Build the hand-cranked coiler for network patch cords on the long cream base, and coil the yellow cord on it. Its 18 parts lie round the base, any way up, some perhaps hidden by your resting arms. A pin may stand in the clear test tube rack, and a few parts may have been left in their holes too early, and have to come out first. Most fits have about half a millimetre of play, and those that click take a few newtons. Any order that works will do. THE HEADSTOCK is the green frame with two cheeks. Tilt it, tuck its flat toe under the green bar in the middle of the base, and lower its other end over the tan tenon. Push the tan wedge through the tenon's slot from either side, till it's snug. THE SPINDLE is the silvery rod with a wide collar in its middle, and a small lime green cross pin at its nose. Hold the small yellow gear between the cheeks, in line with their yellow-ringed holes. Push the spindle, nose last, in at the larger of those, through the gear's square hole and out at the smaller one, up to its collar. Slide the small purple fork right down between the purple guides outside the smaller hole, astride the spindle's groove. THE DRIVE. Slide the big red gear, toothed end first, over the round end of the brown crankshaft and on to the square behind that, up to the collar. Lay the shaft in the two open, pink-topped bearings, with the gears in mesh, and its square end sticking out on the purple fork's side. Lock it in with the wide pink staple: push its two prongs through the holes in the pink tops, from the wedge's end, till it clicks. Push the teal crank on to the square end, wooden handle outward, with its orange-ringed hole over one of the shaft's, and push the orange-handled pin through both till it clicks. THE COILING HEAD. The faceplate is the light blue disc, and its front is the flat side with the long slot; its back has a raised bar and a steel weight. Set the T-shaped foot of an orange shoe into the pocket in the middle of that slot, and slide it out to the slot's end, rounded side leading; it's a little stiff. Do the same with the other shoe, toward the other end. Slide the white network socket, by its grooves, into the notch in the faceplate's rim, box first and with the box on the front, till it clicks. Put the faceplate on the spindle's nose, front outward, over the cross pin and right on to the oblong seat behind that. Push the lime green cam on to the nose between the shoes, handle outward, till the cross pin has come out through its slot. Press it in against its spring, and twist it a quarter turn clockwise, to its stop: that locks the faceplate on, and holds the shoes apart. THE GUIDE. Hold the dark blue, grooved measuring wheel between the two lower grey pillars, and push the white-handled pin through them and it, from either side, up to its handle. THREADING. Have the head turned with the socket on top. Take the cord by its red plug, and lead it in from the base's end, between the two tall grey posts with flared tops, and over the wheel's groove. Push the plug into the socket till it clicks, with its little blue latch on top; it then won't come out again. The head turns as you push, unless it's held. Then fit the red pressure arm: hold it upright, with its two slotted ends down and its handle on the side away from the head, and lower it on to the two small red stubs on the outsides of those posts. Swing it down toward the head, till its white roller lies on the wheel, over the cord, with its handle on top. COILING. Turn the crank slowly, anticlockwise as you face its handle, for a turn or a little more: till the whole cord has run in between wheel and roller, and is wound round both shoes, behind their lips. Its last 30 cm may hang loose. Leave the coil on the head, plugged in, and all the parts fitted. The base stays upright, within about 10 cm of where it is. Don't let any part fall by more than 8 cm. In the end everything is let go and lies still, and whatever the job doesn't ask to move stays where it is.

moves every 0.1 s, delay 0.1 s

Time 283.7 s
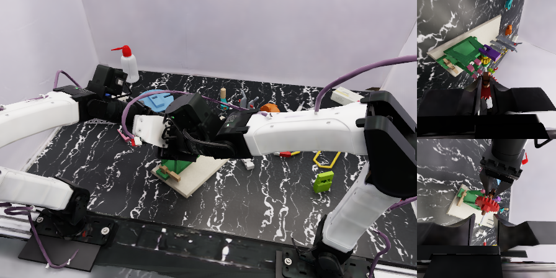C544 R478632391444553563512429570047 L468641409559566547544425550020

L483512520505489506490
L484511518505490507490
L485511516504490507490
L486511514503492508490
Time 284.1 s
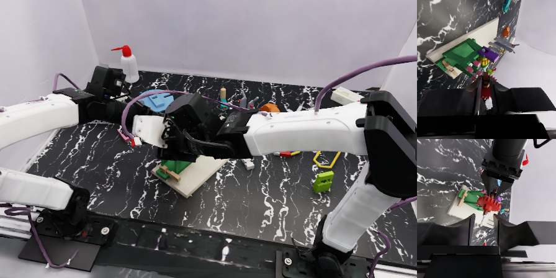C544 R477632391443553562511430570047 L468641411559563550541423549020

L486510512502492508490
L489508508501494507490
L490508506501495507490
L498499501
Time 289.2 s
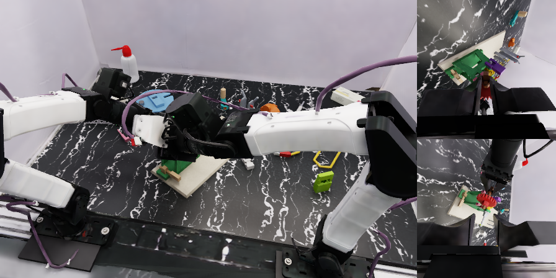C544 R477632391443553562511430570047 L465648415549571551545429555020

L496514498496499503490
L496514498496499503490
L496513498496499503490
L496513497496499503490
L496513497496499503490
L496514497496499502490
L496514497496499503490
L496514497496499503490
L496514497496499503490
L496516498496499503490
L496517499495499503490
L497517499495499503490
L499516498495500503490
L500515496495501503490
L499515494495501503490
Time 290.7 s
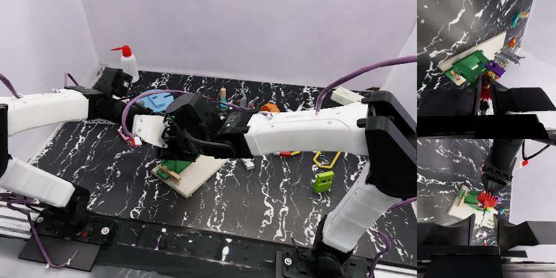C544 R477632391443553562511430570047 L466649417549572550545430556020

L496515493496500503490
L495515492496500503490
L494515492496499503490
L493515493496499503490
L494515493496499503490
L496515493496500503490
L497515492496500503490
L496515492496500503490
L495515493496500503490
L495515493496500503490
L496515493496500503490
L496515492496500503490
L496515493496500503490
L496514493496500503490
L496514493496500503490
L496514493496500503490
L496514493496500503490
L496514493496500503490
L495514493496500503490
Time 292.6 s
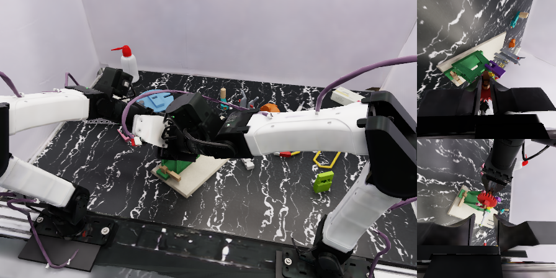C544 R477632391443553562511430570047 L466649417549571550545430556020

L495514494496499503490
L495513495496499504490
L495513496499497504490
L494512497502495504490
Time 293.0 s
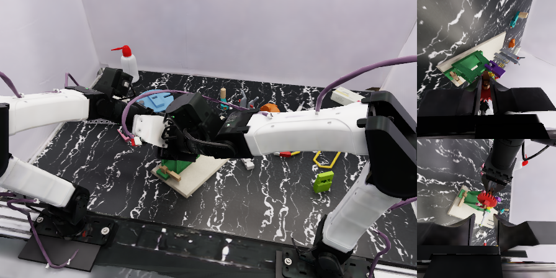C544 R477632391443553562511430570047 L466649417549571550545430555020

L493512497503493504490
L493512497504492505490
L493512497504492505490
L493512497504492505490
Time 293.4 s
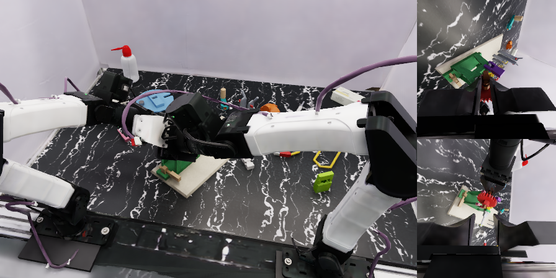C544 R477632391443553562511430570047 L466649417546567558543426552020

L492512497504492504490
L493512496503492504490
L494511496503493503490
L496511496503494501490
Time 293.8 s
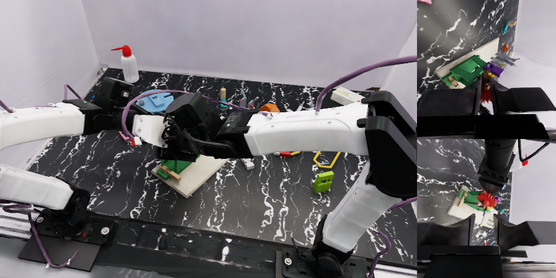C544 R477632391443553562511430570047 L465648417543563565542422547020

L496512496502495498490
L497513497502496496490
L497514497502497495490
L498514497503498495490
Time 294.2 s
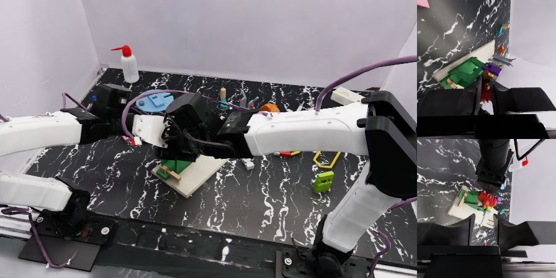C544 R477632391443553562511430570047 L465648417544555571537417541020

L497517495500498497490
L496520494498498499490
L496523493495499501490
L495526492494499502490
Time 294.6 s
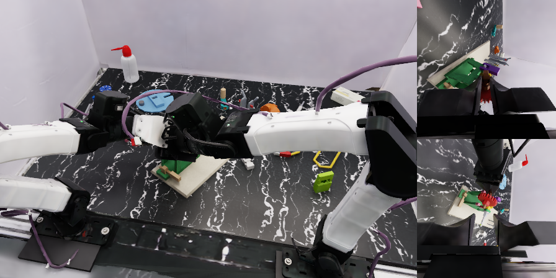C544 R477632391443553562511430570047 L465647417546547575532412536020

L494528491493499503490
L494528491492499503490
L494528490491499504490
L494528490491500505490
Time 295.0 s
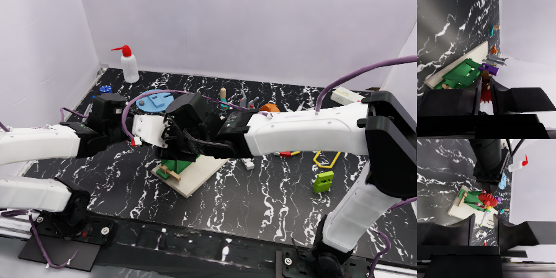C544 R477632391443553562511430570047 L466647418547544577529411534020

L494528490491500506490
L494528490491500506490
L494528490490500507490
L494528490490500507490
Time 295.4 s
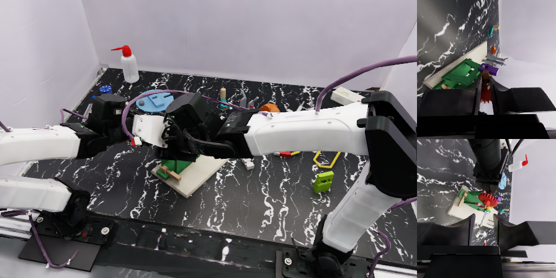C544 R477632391443553562511430570047 L466647418547544577528410534020

L494528489490501507490
L494528489490501507490
L494528489490501507490
L494528489490501507490
L494528489490501507490
L494528489490501507490
L500500500500500500490
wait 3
L499503499
L499505498498500502490
L497508497497498504490
L495512496495497507490
L494513494493496508490
L494515493491495510490
L493517492490495511490
L492519491489495511490
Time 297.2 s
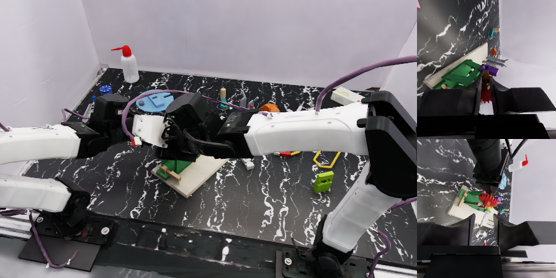C544 R477632391443553562511430570047 L466647418543545578530411535020

L491520490489496512490
L490522489488496512490
L491523488488497513490
L491525488487498513490
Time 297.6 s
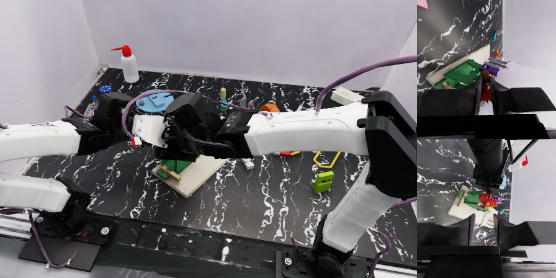C544 R477632391443553562511430570047 L466647417538550578532414540020

L492526488486499514490
L492527487485500514490
L492528487484501515490
L492528486484502515490
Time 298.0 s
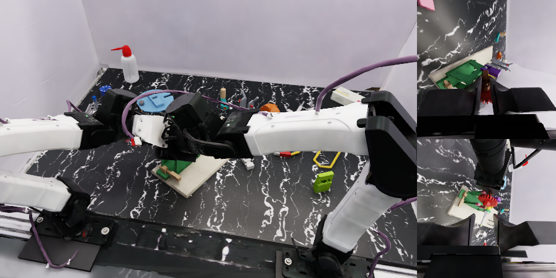C544 R477632391443553562511430570047 L465648417533556576535418545020

L492529485483502515490
L492530485483502515490
L492528486484502514490
L493527487485502513490
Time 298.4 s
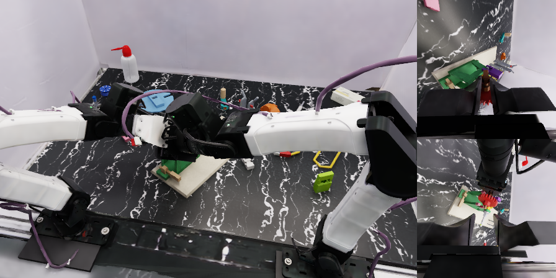C544 R477632391443553562511430570047 L466648417530562572539423550020

L493527487487502512490
L493526487488502510490
L493526487489502509490
L493526487490502509490
